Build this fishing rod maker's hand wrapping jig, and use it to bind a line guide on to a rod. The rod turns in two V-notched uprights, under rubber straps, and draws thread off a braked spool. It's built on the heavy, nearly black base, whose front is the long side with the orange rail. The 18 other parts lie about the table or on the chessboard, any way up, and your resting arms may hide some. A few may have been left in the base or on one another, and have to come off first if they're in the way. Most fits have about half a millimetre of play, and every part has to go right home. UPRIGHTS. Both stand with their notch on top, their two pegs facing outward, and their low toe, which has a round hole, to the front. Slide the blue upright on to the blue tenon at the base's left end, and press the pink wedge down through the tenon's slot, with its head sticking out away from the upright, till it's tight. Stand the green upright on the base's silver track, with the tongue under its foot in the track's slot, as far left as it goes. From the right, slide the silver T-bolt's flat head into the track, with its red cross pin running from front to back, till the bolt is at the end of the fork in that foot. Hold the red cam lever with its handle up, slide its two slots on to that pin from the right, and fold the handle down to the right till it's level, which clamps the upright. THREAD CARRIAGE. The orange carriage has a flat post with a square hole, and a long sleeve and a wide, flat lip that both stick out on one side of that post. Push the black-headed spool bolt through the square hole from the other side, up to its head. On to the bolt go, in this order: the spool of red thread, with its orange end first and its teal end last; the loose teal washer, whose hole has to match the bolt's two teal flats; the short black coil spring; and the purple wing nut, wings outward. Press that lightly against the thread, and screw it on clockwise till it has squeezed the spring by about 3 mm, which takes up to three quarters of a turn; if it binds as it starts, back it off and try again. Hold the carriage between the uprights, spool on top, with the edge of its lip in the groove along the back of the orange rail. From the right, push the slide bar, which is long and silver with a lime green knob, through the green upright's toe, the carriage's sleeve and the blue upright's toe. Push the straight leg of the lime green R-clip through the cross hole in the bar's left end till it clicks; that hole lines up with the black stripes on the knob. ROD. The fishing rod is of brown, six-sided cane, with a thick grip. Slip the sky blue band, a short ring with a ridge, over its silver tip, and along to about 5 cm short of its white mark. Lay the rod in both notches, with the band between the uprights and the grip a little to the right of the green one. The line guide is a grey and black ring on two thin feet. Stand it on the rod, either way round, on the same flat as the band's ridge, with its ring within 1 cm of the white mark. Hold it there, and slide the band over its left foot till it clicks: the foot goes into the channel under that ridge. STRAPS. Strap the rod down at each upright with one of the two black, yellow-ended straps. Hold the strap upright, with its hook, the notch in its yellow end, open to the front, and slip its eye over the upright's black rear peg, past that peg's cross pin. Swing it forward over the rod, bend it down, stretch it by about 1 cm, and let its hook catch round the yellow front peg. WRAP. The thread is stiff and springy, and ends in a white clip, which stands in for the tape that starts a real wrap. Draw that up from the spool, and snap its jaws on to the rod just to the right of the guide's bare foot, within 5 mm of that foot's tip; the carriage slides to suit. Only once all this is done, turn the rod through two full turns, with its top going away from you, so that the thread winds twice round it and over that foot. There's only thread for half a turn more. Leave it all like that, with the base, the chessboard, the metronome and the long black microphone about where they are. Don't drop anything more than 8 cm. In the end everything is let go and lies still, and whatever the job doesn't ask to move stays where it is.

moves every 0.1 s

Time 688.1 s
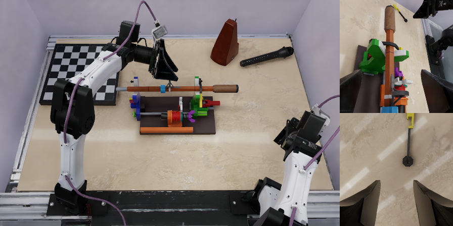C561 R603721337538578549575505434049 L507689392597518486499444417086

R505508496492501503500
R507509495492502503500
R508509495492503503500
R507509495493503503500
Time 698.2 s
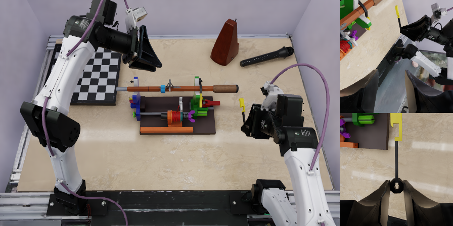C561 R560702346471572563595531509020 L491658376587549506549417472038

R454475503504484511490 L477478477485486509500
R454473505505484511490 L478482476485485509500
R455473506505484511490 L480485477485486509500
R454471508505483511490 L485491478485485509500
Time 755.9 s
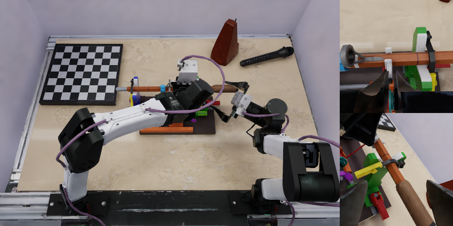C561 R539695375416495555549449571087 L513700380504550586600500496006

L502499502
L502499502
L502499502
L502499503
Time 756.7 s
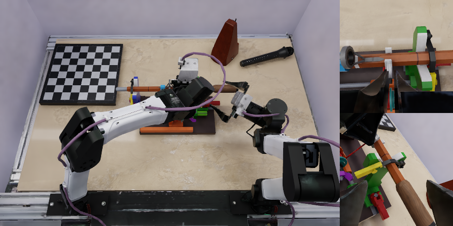C561 R539695375416495555549449571087 L513700380503553585600501496006

L502499502
L502499502
L501499502
L501499502
L501499502
L501499502
L501499502
L501499502
R504496492494500505463 L501500501
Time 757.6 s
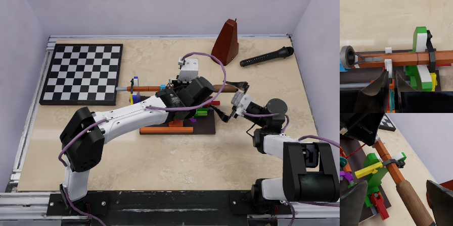C561 R539695375416495555549449571087 L513700380503552585600501496006

R508491485488501510463 L501500500500500500494
R507491485489500509473 L500500500500501500516
R505495487491500507500 L500500500500501500516
R501507491492499504500 L500501499499501500514
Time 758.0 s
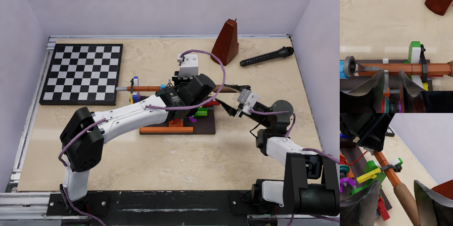C561 R540689373417491555552454572050 L515693384502544590600494500020

R500513494491500503500 L496518490492504506500
R501512495493500502500 L492532483487506510500
R501512495493501502500 L492534482486507511500
R501510496495501501500 L492533482487507510500
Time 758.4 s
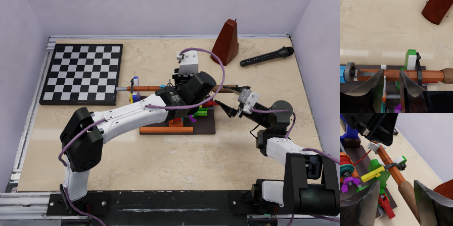C561 R540691372417493555552459575050 L515692385502542591600493501021

R504504492490501506500 L494527475487507509500
R508496490487501510500 L495518469489506508500
R509492488483501514500 L496499461491504504500
R507490487482500516500 L496484456493503500500
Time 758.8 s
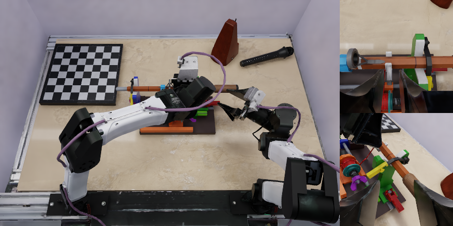C561 R543691370419493558558474577050 L514696379502549587600499499021

R503494490485499513500 L497484461494502500500
R503496491484498514500 L491479471492500493500
R504495491484499515500 L485477481488497488500
R506494492482499516500 L480477487486495482500
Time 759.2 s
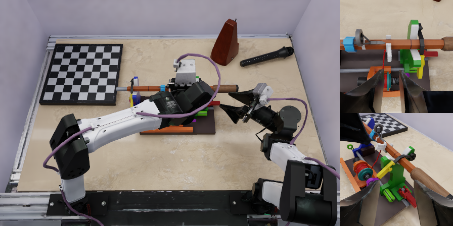C561 R545691367420492560560497580050 L512689371506553585600491498021

R506494492481499517500 L476476491484494478500
R505494494481499518500 L471481495484494476500
R505495495481499518500 L470490495483496476500
R505498496481499518500 L470501495481497477500
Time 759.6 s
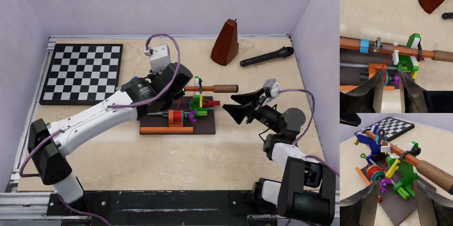C561 R547691366422491562559521578050 L504679373512557581595469508021

R506498497481499518500 L470510494480498478500
R506498499481499518500 L472513496480499478514
R506498500482499518500 L472514496481500477514
R506499501482499517500 L473512497482500475510
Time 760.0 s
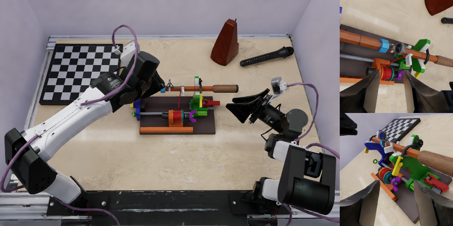C561 R549693366424491565552552568050 L488680376520566573584450522034

R506499502482500517500 L474508498483500473500
R505499503483500517500 L476507498484500473500
R506500505483500517500 L477508498484501472500
R506502508483500517500 L478510497484502472500
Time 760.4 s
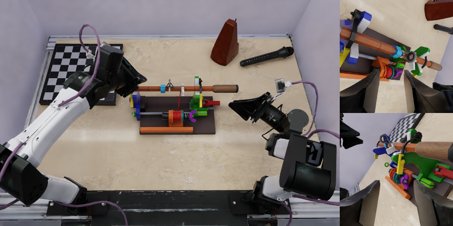C561 R551695366426493567540575552050 L474682379529568567568436536035

R506501510483501516500 L477510496485502472500
R505500512485500516500 L479509496485502471500
R505498515486501515500 L480508495486502471500
R505500520486501516500 L482509495486503470500
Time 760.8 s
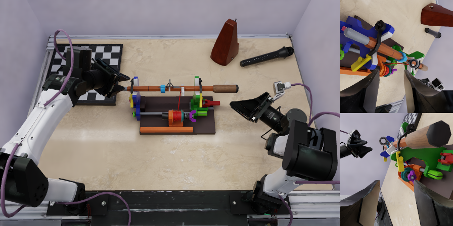C561 R552700368427496568525592532050 L460685381540568562548427549035

R505498523486502515500 L483510495486503470500
R503499527487502515500 L487512495486503469500
R500500529487502515500 L490515497486502469500
R498502532489502513500 L496520498486503470500
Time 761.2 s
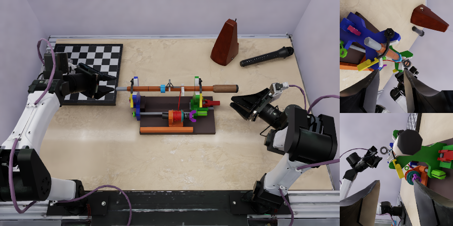C561 R553703373429499570508599510050 L450689382552562558527423558035

R495502531491502511500 L501521498486503472500
R496499529495503508500 L504517498489503475500
R498495522500503505500 L508509497492504480500
R499492515503502502500 L509508497494504483500
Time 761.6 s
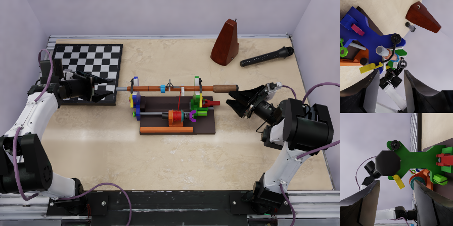C561 R551707379429501571498600497050 L448694383561557555513425565035

R500490511506502499500 L510508498494504485500
R500489509508501498500 L509512497493503486500
R499489509509501497500 L507514497492503487500
R499489509509501497500 L507513496493503487500
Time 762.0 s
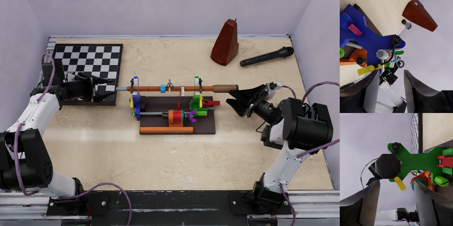C561 R551706380430500571497600498050 L449697384564554555507425566035

R499491507508501497500 L506512497493503488500
R500495504505501498500 L507512496493503488500
R500499502 L506510495494503489500
L506508494494504491500
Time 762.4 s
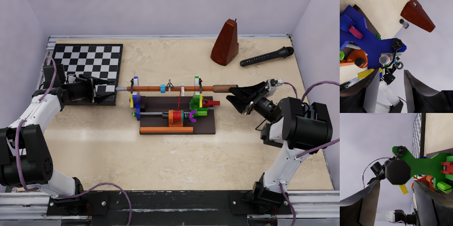C561 R551704381431497572499600502050 L449699385566552554503426567035

L506505494495504492500
L506504494495504492500
L506504494495504492500
L506504493495504493500
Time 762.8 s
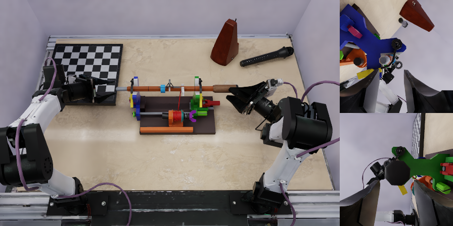C561 R551704381431497572499600503050 L449699385567551554502426568035

L506505493495504494500
L505503493496503495500
L504501494497502497500
L502501496498501498500
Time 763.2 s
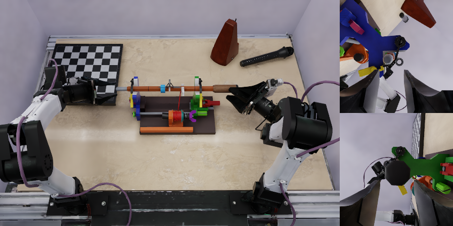C561 R551704382431497572500600503050 L450700384571549551500428570035

L501500498
hold
hold
hold
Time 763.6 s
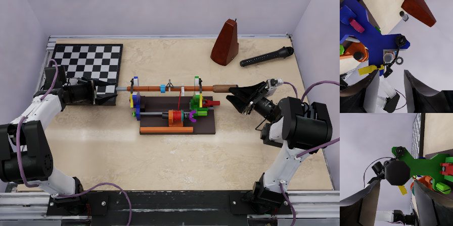C561 R551704382431497572500600503050 L451700384571549550500429570035

hold
hold
hold
R496500504 L505504504
R492500508 L509507506
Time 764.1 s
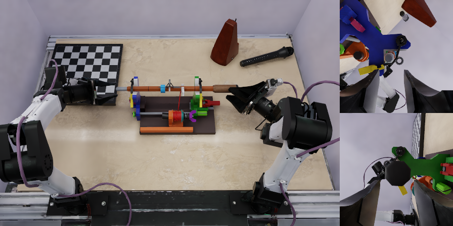C561 R551704382430497572500600504050 L451700384571549550499430571035

R490500511 L512509508
R493502509 L510508509
R496504508 L510506509
R498505508497502501500 L508504510502500502500
